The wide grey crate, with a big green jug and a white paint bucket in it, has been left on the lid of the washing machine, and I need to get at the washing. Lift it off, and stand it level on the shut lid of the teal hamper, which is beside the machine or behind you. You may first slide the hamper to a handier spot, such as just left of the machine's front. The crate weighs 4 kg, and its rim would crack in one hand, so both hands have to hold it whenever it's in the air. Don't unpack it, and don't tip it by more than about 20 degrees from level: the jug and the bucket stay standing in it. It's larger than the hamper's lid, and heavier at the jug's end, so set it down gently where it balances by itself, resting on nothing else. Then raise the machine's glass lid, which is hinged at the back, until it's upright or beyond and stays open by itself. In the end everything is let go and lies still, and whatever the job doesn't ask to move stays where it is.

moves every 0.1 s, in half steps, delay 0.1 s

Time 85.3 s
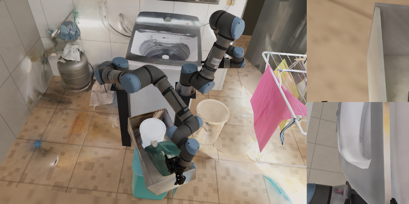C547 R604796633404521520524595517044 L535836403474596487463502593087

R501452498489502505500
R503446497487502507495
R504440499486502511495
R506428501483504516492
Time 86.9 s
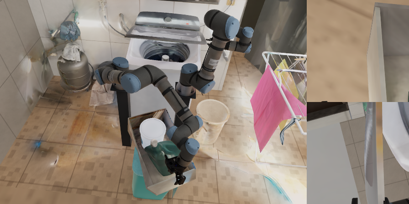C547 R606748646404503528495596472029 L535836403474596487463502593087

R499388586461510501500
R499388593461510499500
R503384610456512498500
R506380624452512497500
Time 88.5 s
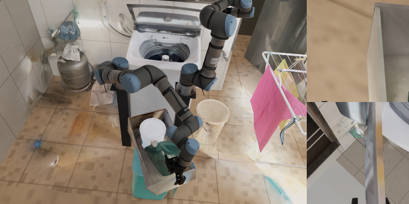C547 R608713685408522533490567427029 L535836403474596487463502593087

R506480542487502497500
R504480544487502497500
R505480546487504497500
R505480548485504497500
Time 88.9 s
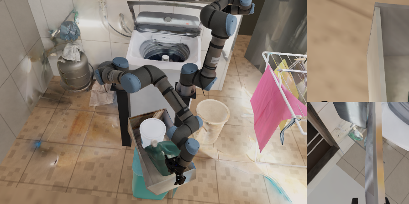C547 R609711690409525532490563423029 L535836403474596487463502593087

R505482546487502497500
R505484546485502499500
R505484546487502499500
R505486548485504499500
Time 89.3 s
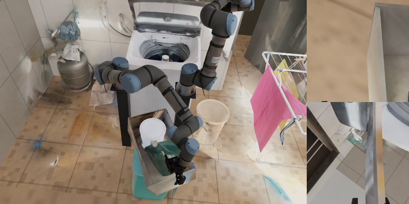C547 R609709695409528532489558419029 L535836403474596487463502593087

R505486548485504499500
R505486550485504499500
R504486544487504499500
R504488544487504499500
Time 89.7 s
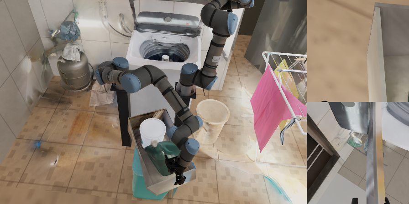C547 R610707701410530532488553416029 L535836403474596487463502593087

R505488546487504499500
R505490546487504499500
R505490548487506499500
R505492550487506499500
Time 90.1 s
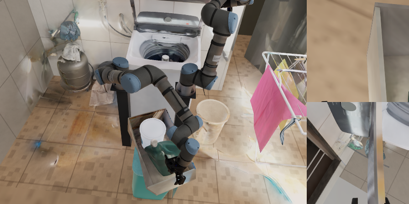C547 R611706706411532532487548413029 L535836403474596487463502593087

R505492550487506499500
R505492550487506499500
R506492542489504498500
R506494542489504498500
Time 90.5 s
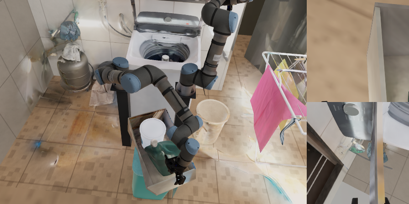C547 R611705712412534532484543411029 L535836403474596487463502593087

R506496542487504499500
R505496546487504499500
R505498548487504497500
R505498548485504497500
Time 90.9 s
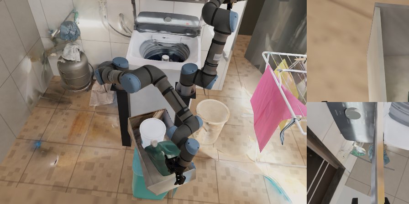C547 R612705717412536532483539409029 L535836403474596487463502593087

R505498550485504497500
R505498550485504497500
R505498540489504498500
R505500540489504498500
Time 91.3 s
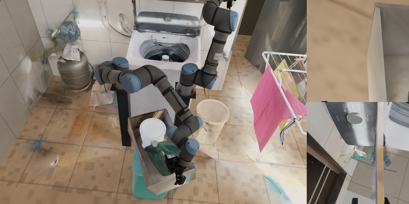C547 R613705723413538531482533408029 L535836403474596487463502593087

R503502540489504498500
R504504544487504499500
R505504546487504497500
R505504548487504497500
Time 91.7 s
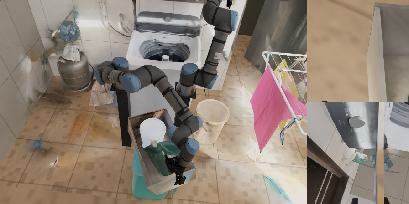C547 R613705728414540531480529406029 L535836403474596487463502593087

R505504550485504497500
R505504550485504497500
R505504538489504498500
R505506538489504498500
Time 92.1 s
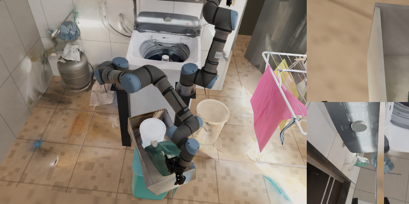C547 R614705734415543530479523405029 L535836403474596487463502593087

R505506538489504498500
R504508542487504497500
R504510544487504497500
R504508542487504497500
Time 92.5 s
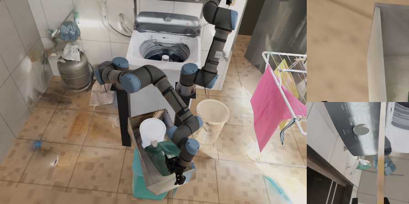C547 R614706738415545529477519405029 L535836403474596487463502593087

R504510542487504497500
R504510544487504497500
R504510536489502496500
R505510538489502496500
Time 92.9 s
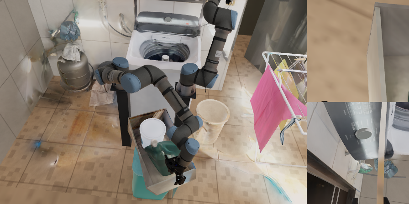C547 R615707743416547528476514404029 L535836403474596487463502593087

R505512538487502497500
R505512540487504497500
R504514542485504497500
R514514532489502498524
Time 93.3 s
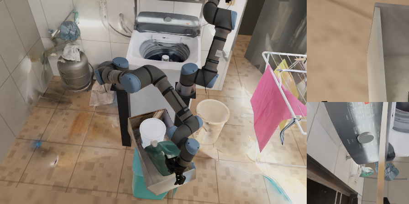C547 R616709748417550526475509404029 L535836403474596487463502593087

R521514520493502497524
R529514510496500499524
R533512503498500499524
R534510498500500498513
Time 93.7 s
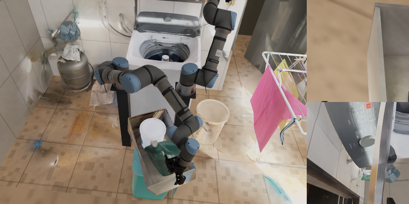C547 R617710751418551525474506404047 L535836403474596487463502593087

R534510496
R528508498
R526508496500500500535
R524506497500500500535
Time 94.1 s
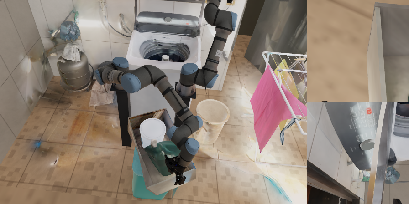C547 R621712751418552525474506404053 L535836403474596487463502593087

R522506497500500500535
R522506497500500500535
R520506497500500500524
R518504498500500500508
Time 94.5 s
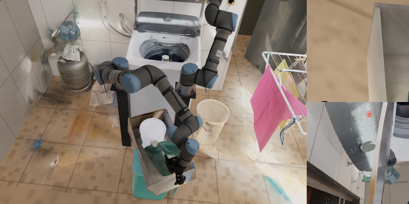C547 R624712751418551525474506404084 L535836403474596487463502593087

R516504498
R516504498
R514504497
R514504497
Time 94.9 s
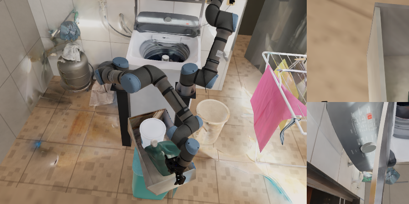C547 R625713751418551525474506404088 L535836403474596487463502593087

R512502497
R512502497
R510502498
R510502498
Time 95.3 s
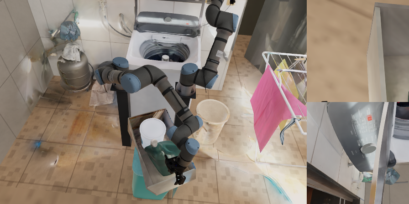C547 R627713750418551525474506404088 L535836403474596487463502593087

R510502498
R510502498
R510502498
R510502500
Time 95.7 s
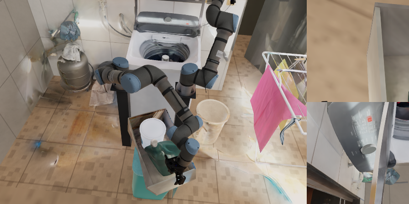C547 R628714750418551525474506404088 L535836403474596487463502593087

R510502500
R510502500
R508502498
R506502499
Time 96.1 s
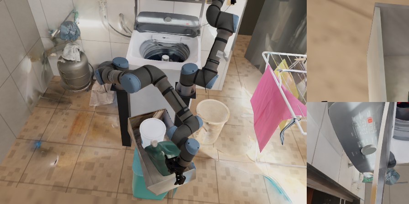C547 R629714750418551525474506404088 L535836403474596487463502593087

R504502499
hold
hold
hold
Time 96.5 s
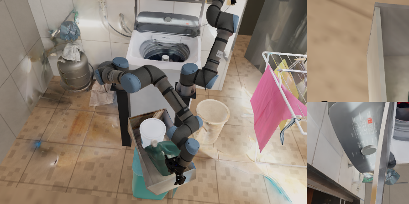C547 R629714750418551525474506404088 L535836403474596487463502593087

hold
hold
hold
hold
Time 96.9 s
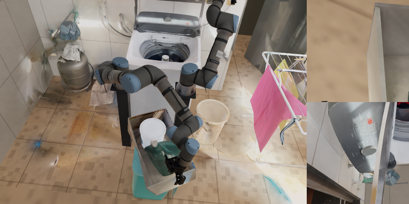C547 R629714750418551525474506404088 L535836403474596487463502593087

hold
hold
hold
hold
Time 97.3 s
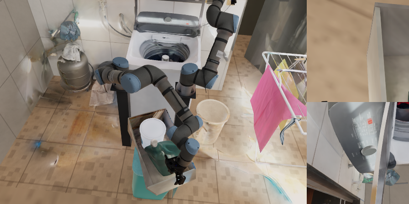C547 R629714750418551525474506404088 L535836403474596487463502593087

done
